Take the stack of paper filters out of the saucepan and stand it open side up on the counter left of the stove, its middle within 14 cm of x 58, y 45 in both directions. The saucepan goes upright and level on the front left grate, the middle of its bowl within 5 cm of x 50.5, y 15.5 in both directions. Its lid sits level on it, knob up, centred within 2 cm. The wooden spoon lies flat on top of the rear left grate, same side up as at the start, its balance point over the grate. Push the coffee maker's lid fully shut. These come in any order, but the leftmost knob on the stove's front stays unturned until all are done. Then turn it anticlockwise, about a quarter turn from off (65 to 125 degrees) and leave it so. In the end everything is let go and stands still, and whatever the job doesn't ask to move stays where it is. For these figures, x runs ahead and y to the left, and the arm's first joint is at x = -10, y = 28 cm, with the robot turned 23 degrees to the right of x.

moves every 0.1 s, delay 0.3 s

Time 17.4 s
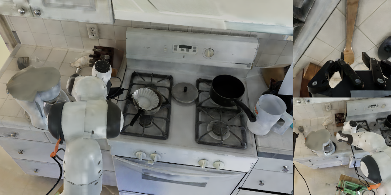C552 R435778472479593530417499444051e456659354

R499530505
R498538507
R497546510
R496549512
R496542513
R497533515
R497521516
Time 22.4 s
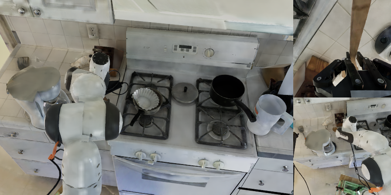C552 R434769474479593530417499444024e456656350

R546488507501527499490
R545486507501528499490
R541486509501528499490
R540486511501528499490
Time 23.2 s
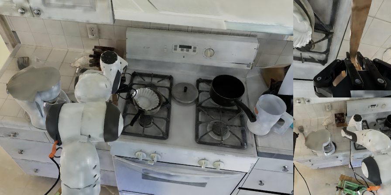C552 R458766479495593536401499490024e456656350

R539500526499528500490
R539501528499528499490
R539501530499528499490
R538501531499528499490
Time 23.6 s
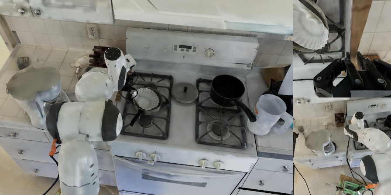C552 R471763483506593537402499518024e456658352

R538501531499528499490
R539501531499528498490
R538506532499527498490
R537510532499526498490
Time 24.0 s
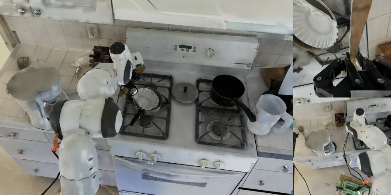C552 R483763489515593533411498546024e455664358

R532521530499523498490
R527530528499519498490
R517539523499513498490
R509542518500508499490
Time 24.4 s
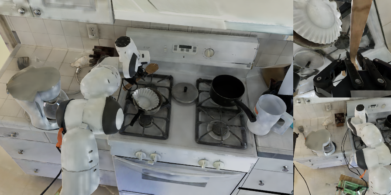C552 R495765496523593527427498569024e455673366

R504539513500504500490
R501531511
R500517511
R498512510
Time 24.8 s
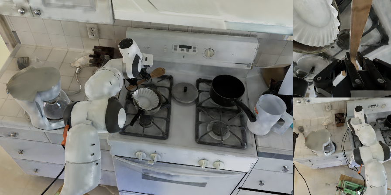C552 R502777500529593522438501578024e456684373

R497510510
R496510509
R495510508
R495510508
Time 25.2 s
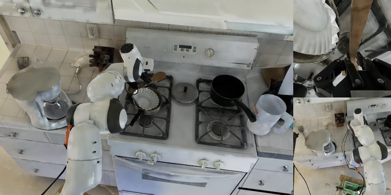C552 R503784500530593521439502579024e457689376

R495509508
R495509508
R495509508
R495506508
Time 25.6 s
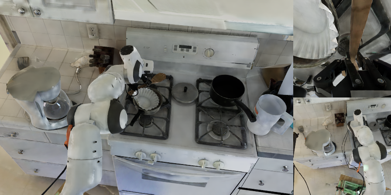C552 R503787501530593521439502579024e457691376

R495503507
R495502506
R495502506
R495502506
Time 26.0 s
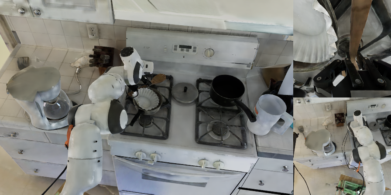C552 R503789501530593521439502579024e457693377

R495502506
R495502505
R497501504
R498501502
hold
